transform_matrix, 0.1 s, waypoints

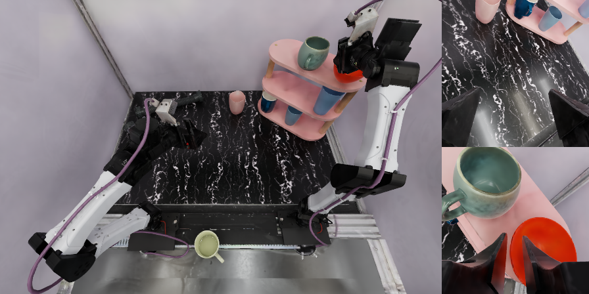R 426 -377 456, 94 6 -33, 17 -93 32, 21. L 246 115 311, 76 -57 -29, -44 -80 41, 87. Camera -136 21 855, 51 0 -86, -2 -100 -2
right matrix: 0.292 0.173 0.941 0.426 0.359 -0.932 0.060 -0.377 0.887 0.320 -0.334 0.456; gripper: 0.021
left matrix: 0.468 -0.443 0.765 0.246 0.180 -0.799 -0.573 0.115 0.865 0.406 -0.294 0.311; gripper: 0.087

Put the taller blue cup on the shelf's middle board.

right matrix: 0.330 0.176 0.927 0.399 0.344 -0.937 0.055 -0.351 0.879 0.301 -0.370 0.466
left matrix: 0.468 -0.443 0.765 0.246 0.181 -0.799 -0.573 0.115 0.865 0.406 -0.294 0.312
